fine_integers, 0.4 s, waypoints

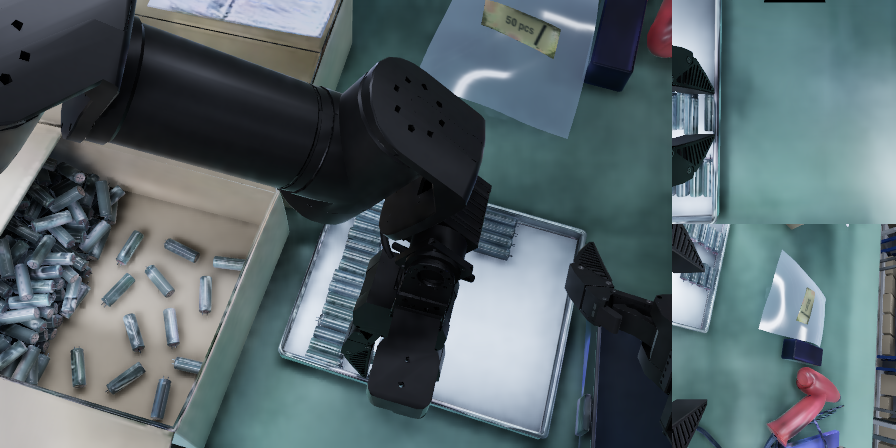R 480 -221 161, 79 15 -59, 19 -98 0, 108. L 345 -18 42, -13 1 -99, 3 100 0, 39. Camera 131 -21 783, 43 12 -89, 27 -96 0
48046,-22071,16140,-27122,-2603,-13794,10780,34472,-1816,4204,-429,-30078,-93,3925

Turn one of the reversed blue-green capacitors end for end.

48046,-22071,16140,-27122,-2603,-13794,10780,34472,-2193,3592,-485,-30068,-60,2814
